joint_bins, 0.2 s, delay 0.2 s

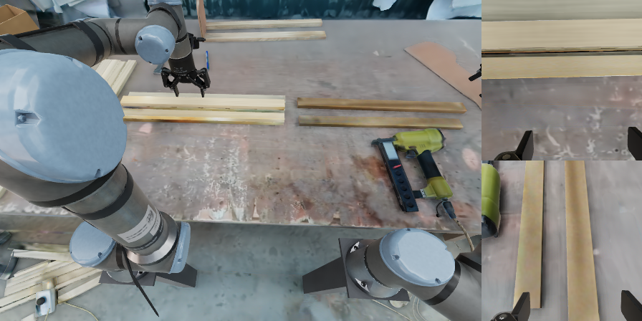R joints -125 -150 -29 -110 115 -128, 624 -819 131, 1 52 -85, 100 -2 0, 87. L joints -90 -94 -106 -69 90 0, 499 224 190, 0 0 -100, 0 -100 0, 88. Camera -109 -1 757, 52 5 -85, 5 -100 -3

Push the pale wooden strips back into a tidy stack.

done
